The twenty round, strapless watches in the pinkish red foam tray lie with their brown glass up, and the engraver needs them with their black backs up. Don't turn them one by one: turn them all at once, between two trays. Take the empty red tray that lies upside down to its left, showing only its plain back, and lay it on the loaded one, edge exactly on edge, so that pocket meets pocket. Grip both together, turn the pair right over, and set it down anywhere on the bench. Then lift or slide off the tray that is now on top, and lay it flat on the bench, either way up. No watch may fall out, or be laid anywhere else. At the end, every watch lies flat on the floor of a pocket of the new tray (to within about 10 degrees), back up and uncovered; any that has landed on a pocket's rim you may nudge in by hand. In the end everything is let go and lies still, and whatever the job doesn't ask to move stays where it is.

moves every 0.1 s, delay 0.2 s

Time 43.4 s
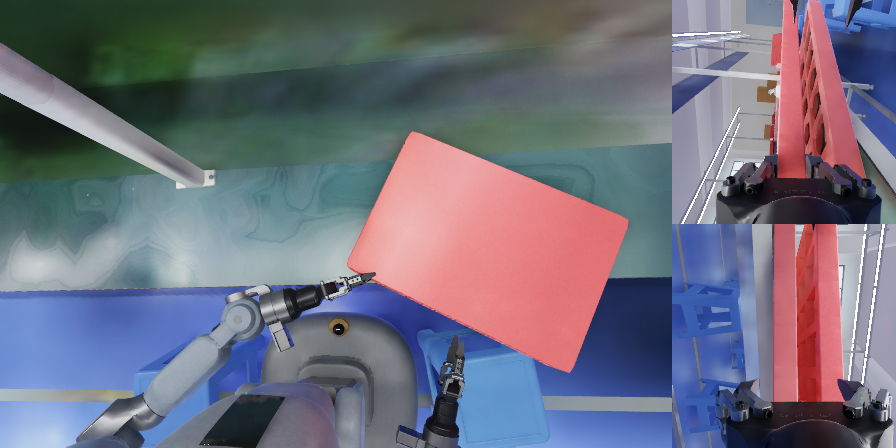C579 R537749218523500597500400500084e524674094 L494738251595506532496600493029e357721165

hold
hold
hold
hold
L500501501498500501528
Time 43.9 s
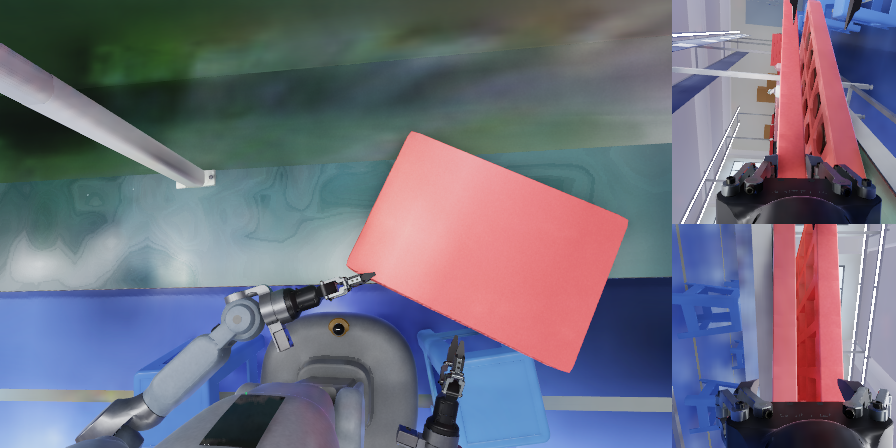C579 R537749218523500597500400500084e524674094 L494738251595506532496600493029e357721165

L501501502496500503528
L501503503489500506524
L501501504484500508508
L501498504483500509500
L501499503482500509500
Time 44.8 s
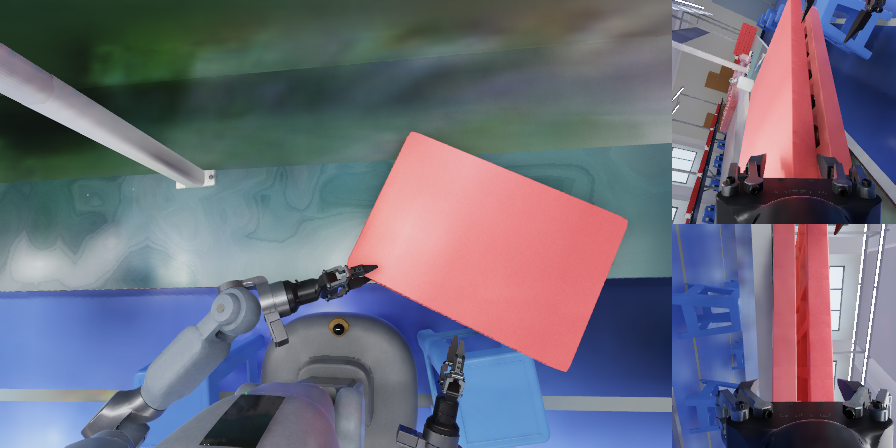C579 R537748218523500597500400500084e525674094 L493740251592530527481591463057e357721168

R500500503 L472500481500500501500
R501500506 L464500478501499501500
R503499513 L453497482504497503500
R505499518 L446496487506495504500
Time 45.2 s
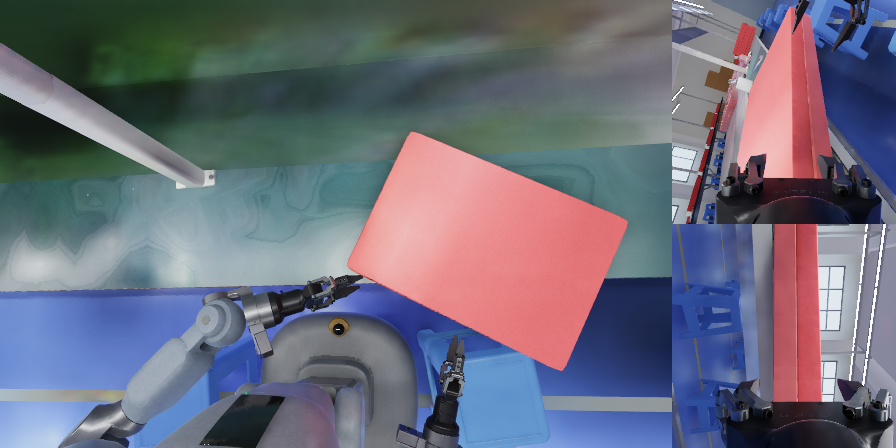C579 R537749219523500597500400500084e525675094 L482739245591530528482591464057e347712161

R505498522 L442493494507493505500
R505498522 L442494496507493506500
R506498523 L442492498508493506500e469440476
R506499523 L442493498508493506500e474438478
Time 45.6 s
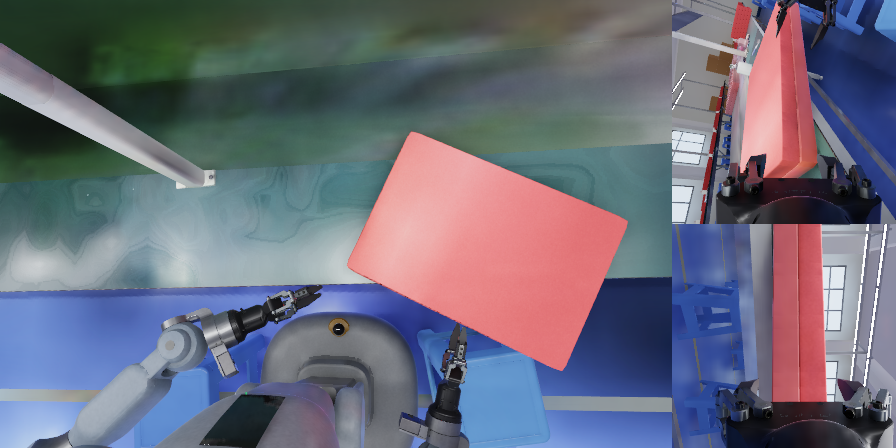C579 R539749225523500597500400500084e526678096 L461737243587531539480593470057e332695151

R505499521 L449496497507494505500
R505499520 L455498497506495505500
R504499515 L468501497503496504500
R503498510 L480502498501497503500
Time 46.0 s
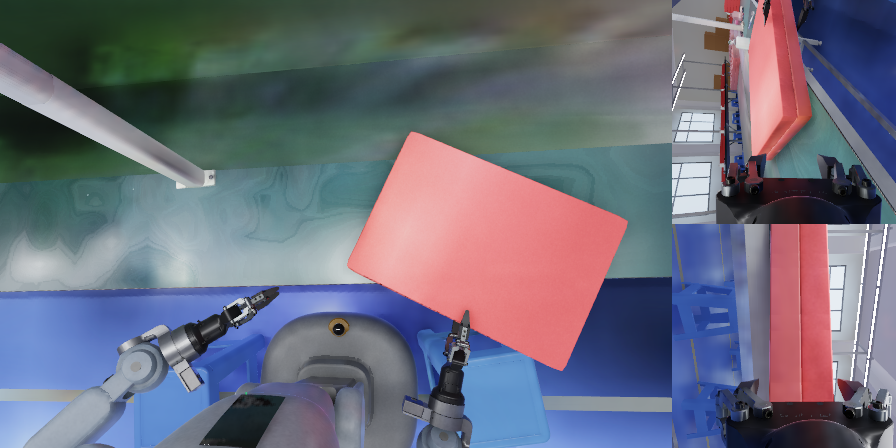C579 R541749235523500597500400500084e528683099 L437732243580531552475595481057e322672144

R501499504 L491502498
L497502499
L499502500
L499502500
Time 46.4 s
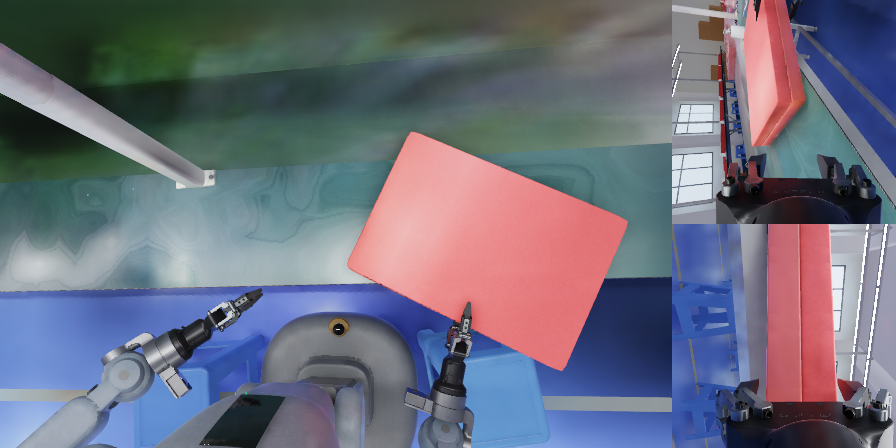C579 R542748238523500597500400500084e529685100 L432732242578532554474595482057e321665141

L499502500
L499502500
hold
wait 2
R500500500500500500460
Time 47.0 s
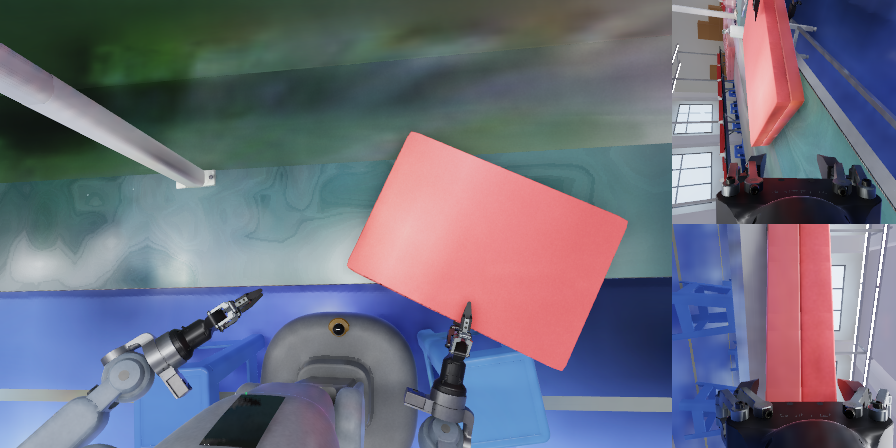C579 R542748238523500597500400500084e529685100 L432733242578532554473595482057e321665141

R500500500500500500460
R500500500500500500460
R500499500500500500460
R502495500500500501460
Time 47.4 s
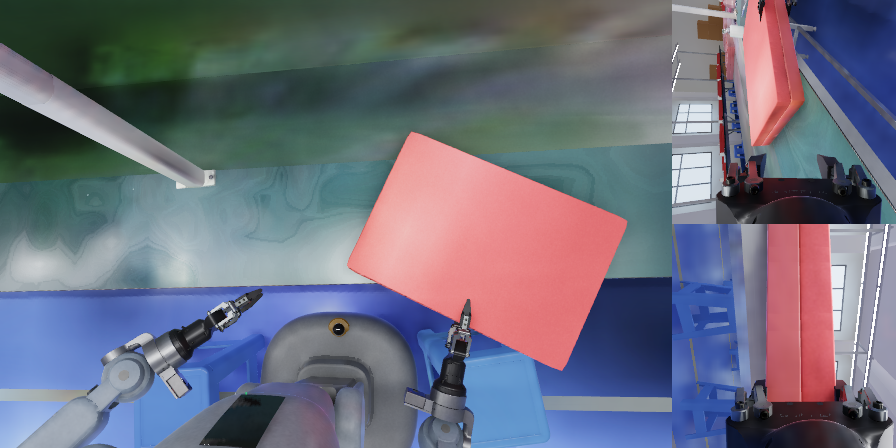C579 R542749238523500597500400500058e529685100 L432733242578532554473595482057e321665141

R504491500499500501460
R509479499499502502490
R514469498498503502490
R523456499498504503490
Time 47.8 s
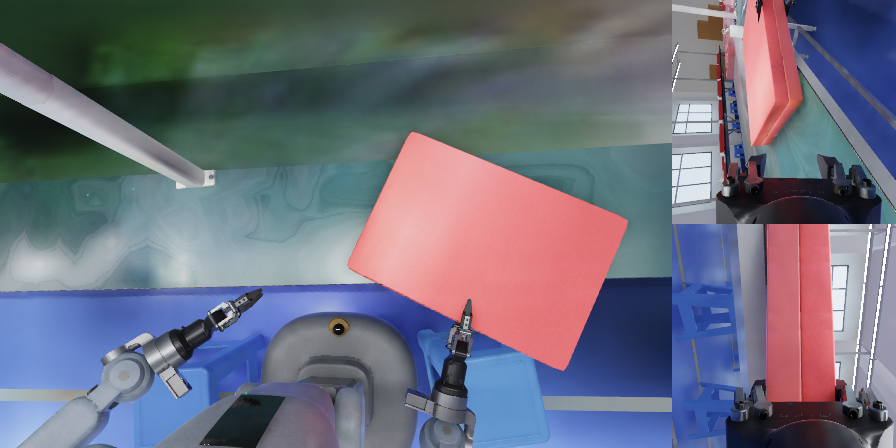C579 R543747237523502597501400502059e530682099 L432733242578532554473595482057e321665141

R529444501499504504490
R534435503499503505490
R534429506499501506490
R536430507498500508490
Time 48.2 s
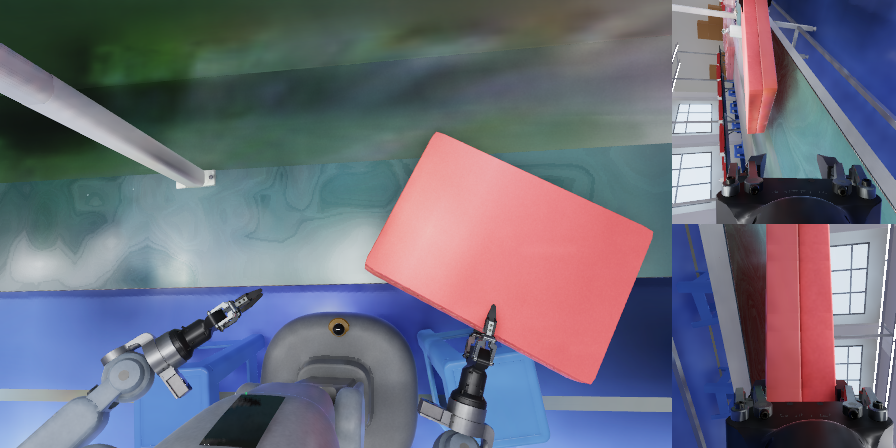C579 R554736234529513595509401511059e533667094 L432733242578532554473595482057e321665141

R538434507497501509490
R537439504494501509490e506436501
R536441503492502510490e501435504
R530445500490503511490
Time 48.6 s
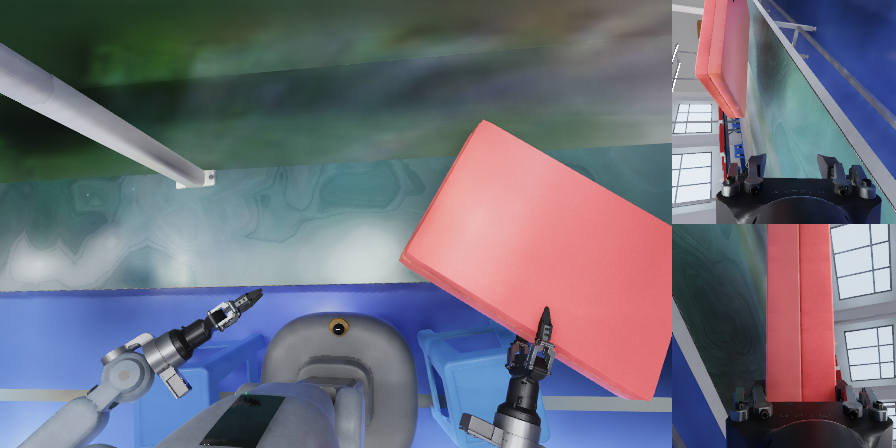C579 R574713233531530590528406521059e535641092 L432733242578532554473595482057e321665141

R526448497488504511490
R519452492487506511490
R515456489486508511490
R510461486485509512490e485452514
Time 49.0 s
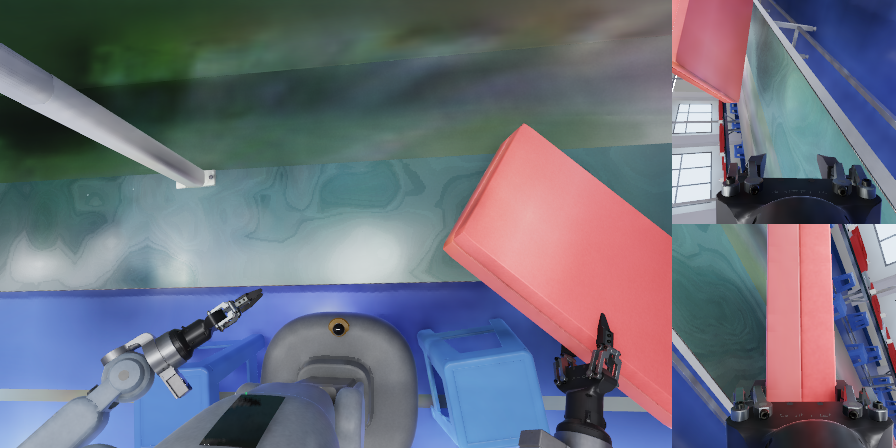C579 R585697230529554579550421536059e533618095 L432733242578532554473595482057e321665141

R509464484486510513490e489455517
R508466482487511513490
R508468481488512514490
R506470482489512515490
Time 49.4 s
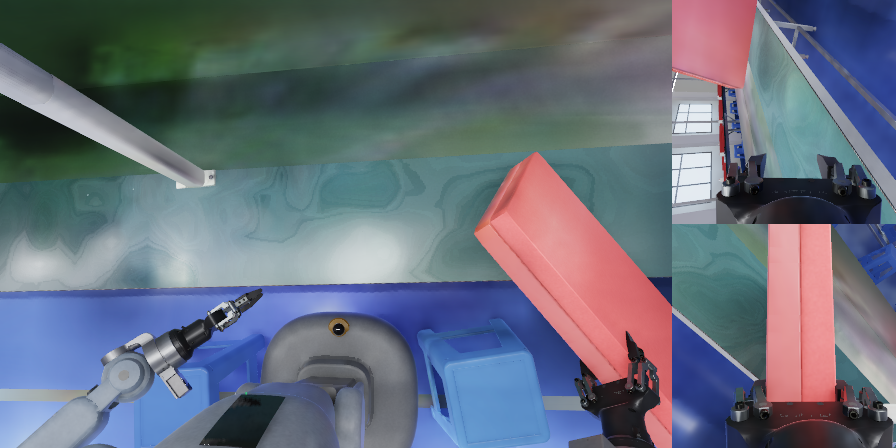C579 R585687222523577560572445542059e528601101 L432733242578532554473595482057e321665141

R505472481490513515490
R505475481492514516490
R504477482493515517490e499478519
R502481484494516517490
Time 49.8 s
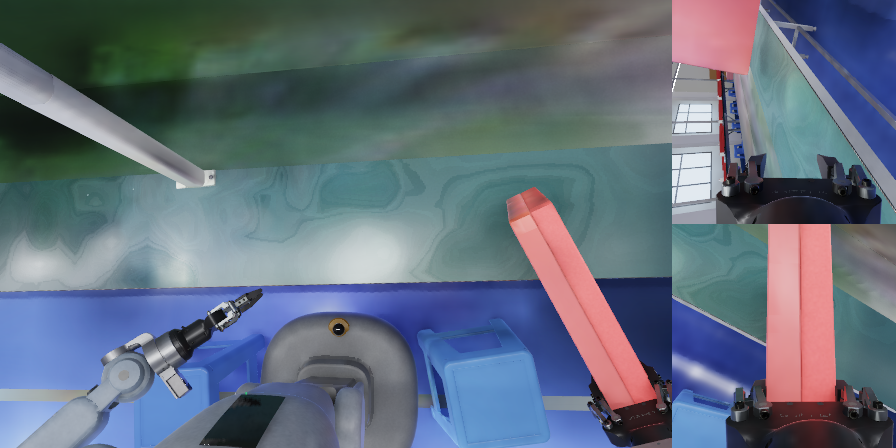C579 R583680214511589544588471537059e526591107 L432733242578532554473595482057e321665141

R501484485495517516490
R500489486497518517490
R499494487499519518490e494475526
R500499490501519518490e496475528
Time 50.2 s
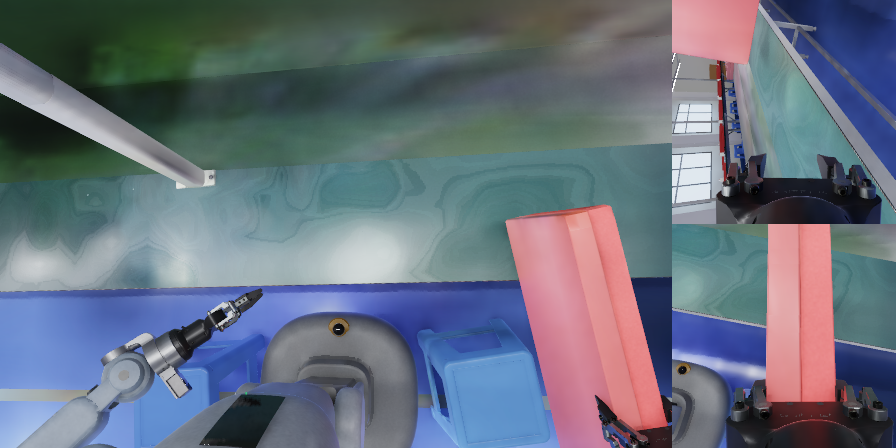C579 R581675207496594534599499516059e526583115 L432733242578532554473595482057e321665141

R500502489501518518490
R501506491504518518490
R499508495507517519490e511494514
R499510498509517519490e513493516
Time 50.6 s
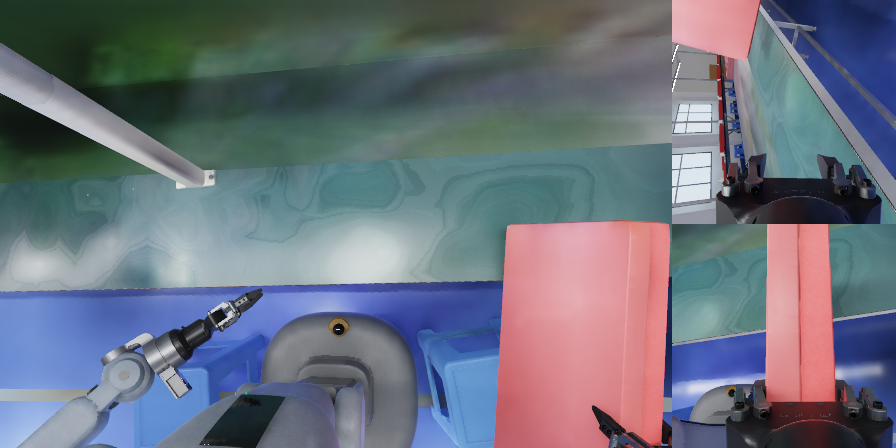C579 R579678201478590538595528487059e528576123 L432733242578532554473595482057e321665141

R501512498509517519490
R501514499511517518490
R499513504514517517490e520509501
R497515507516517516490e520509503
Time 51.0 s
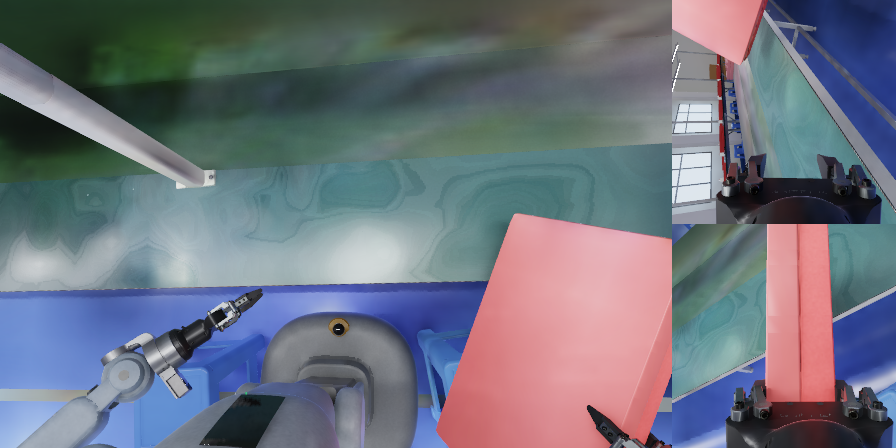C579 R579684199468579552581551472059e534577125 L432733242578532554473595482057e321665141

R497517506515516516490
R494519509516516516490
R494518514518517514490
R492520518518517513490e519534481
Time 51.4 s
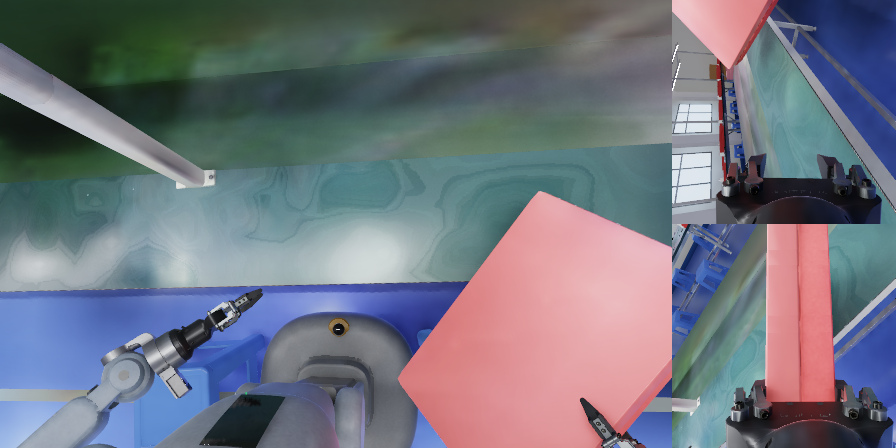C579 R578693200467560573560573467059e542584122 L432733242578532554473595482057e321665141

R489522521518517514490e521538483
R484525527518517514490
R482526530517516514490
R479527535516515514490
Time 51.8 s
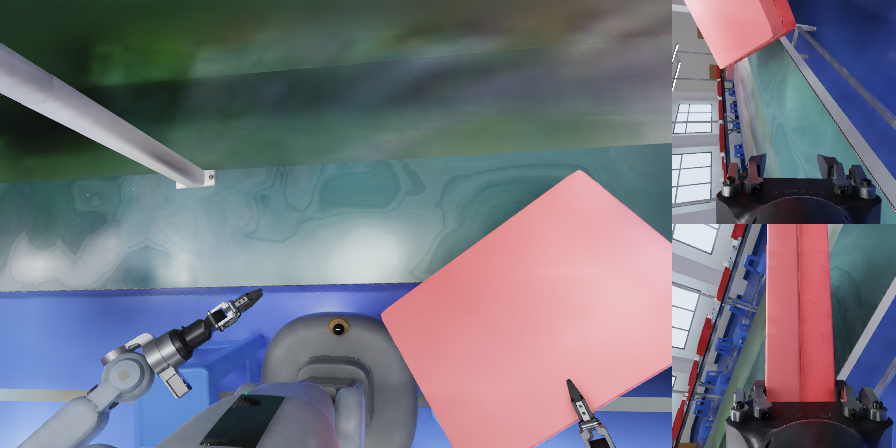C579 R575705206479538590537588472059e550599114 L432733242578532554473595482057e321665141

R477528538515514513490
R477531541513513512490
R476532542513512512490e524575504
R478533541513511509490e518580507
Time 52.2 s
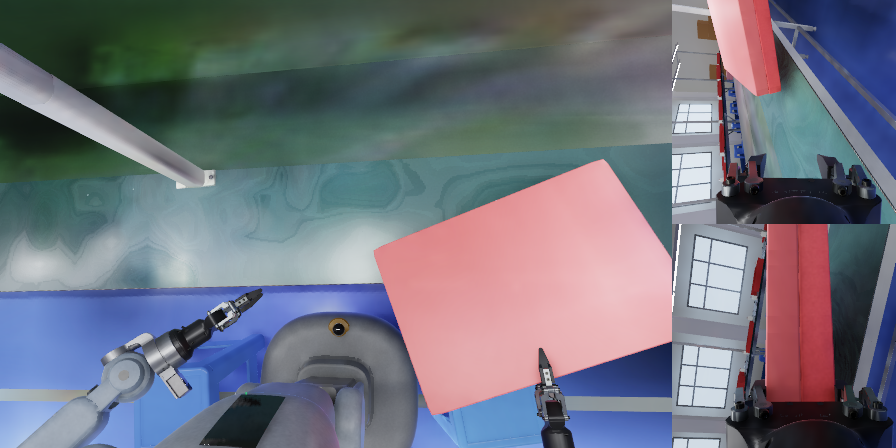C579 R568721217495520598515597481059e559623109 L432733242578532554473595482057e321665141

R481533539512510506490
R487529533510509504490
R491526528509508502490
R495519522508507500490
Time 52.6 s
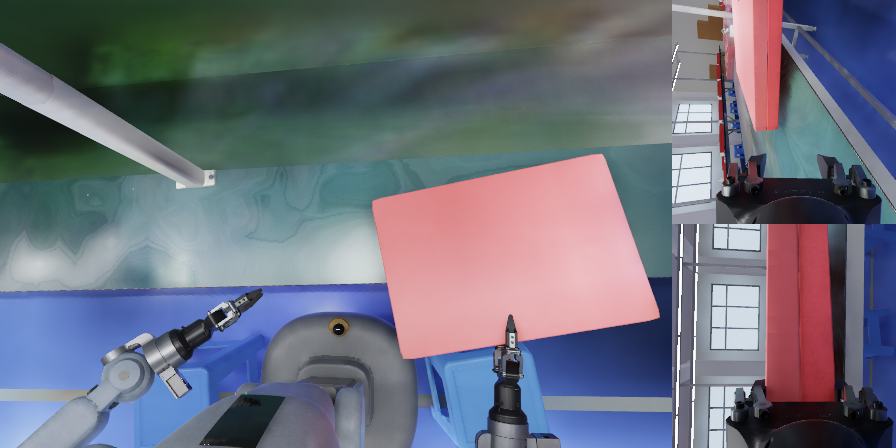C579 R559741232511508599500600492059e562657110 L432733242578532554473595482057e321665141

R495514519507505499490e470548495
R498508512504504499490e471534493
R500505508503503499490
R502501505
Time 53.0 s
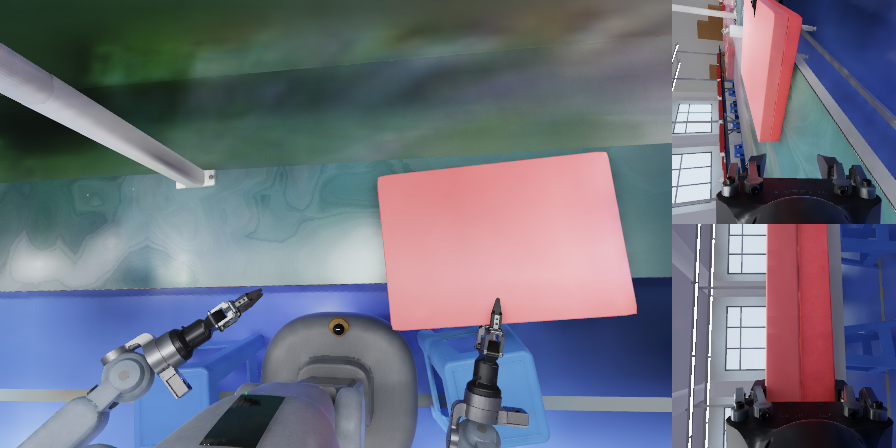C579 R557749239519501598500600499059e555675110 L432733242578532554473595482057e321665141

R501499502
R501498501
R501498501
R501498501
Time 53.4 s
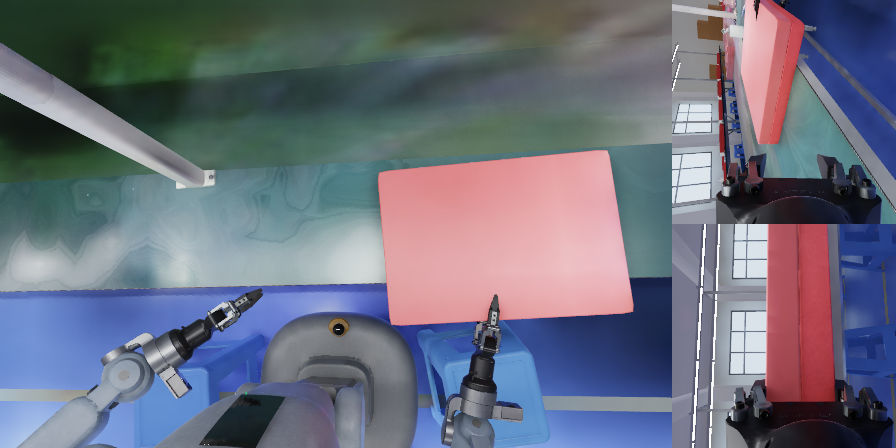C579 R557749240520500598500600500059e552679109 L432733242578532554473595482057e321665141

R501498501
R501498501
R501498500
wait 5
R501499500500500500540
R500499500500500500540
R498499493500500500539
R494504485498499501520e484496486
R491503470498499500507e477488478
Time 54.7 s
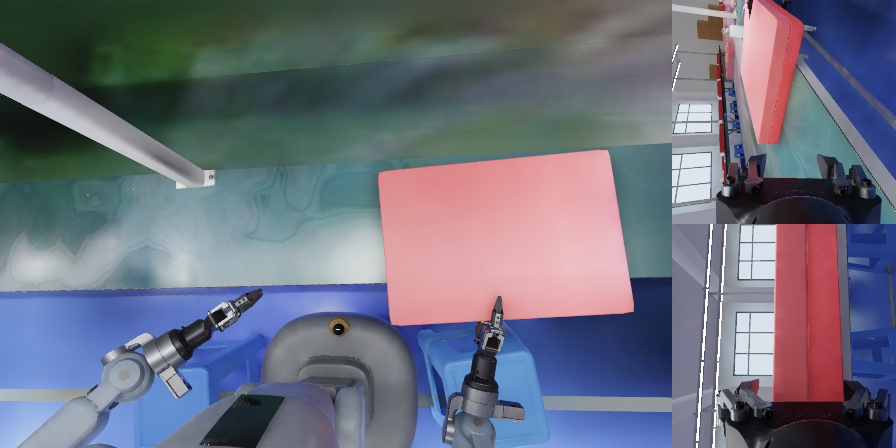C579 R558747240521498598501600502096e550678108 L432733242578532554473595482057e321665141

R491501458498500499500
R492506467492495485500
R494509481487491472500
R501506487486489467500e511473497
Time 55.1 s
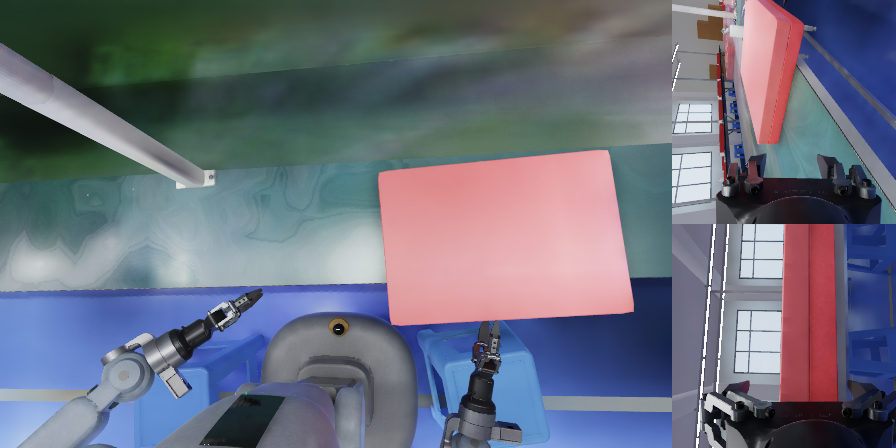C579 R554747227518500598511599498103e546672102 L432733242578532554473595482057e321665141

R503504485487489468500e508470496
R509501485488489467500
R509500488489488467500
R508500492490487467500e505474499
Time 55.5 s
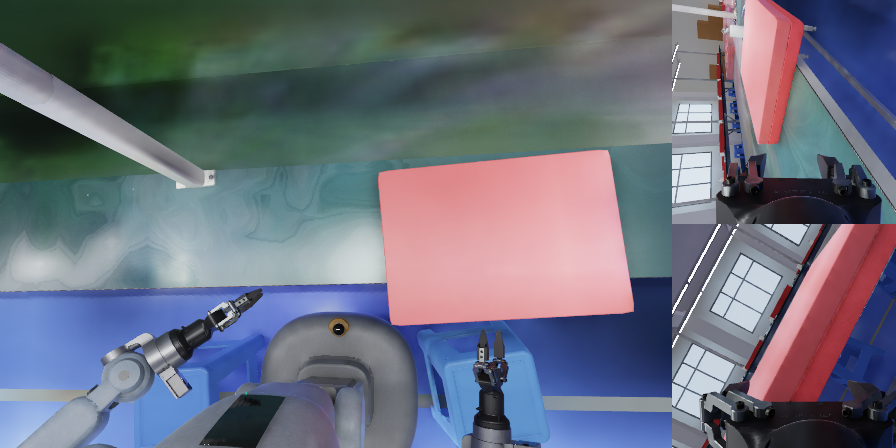C579 R555747223506509599553584489103e550663101 L432733242578532554473595482057e321665141

R506502495490487467500e497479494
R510501499491489467500
R509499503491488467500
R509498507492490471500e492489493
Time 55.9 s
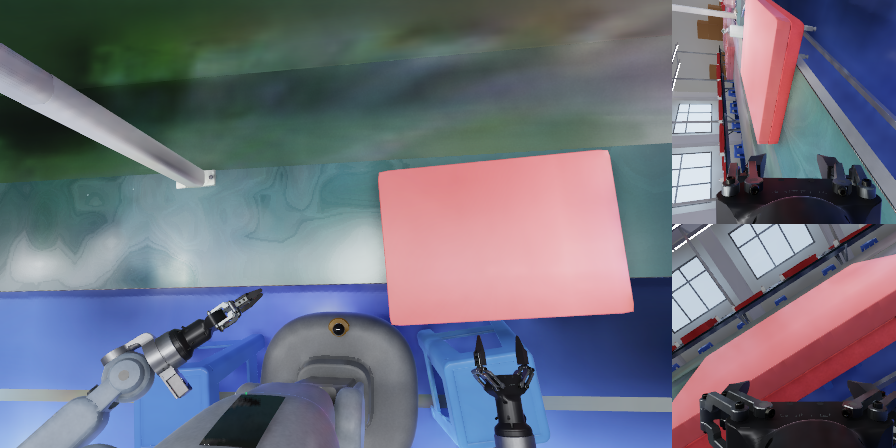C579 R558746221494524597591541496103e553652101 L432733242578532554473595482057e321665141

R510497507493492474500e480498486
R511497505495497482500
R507497505497499489500
R502502500498500495500e492503495
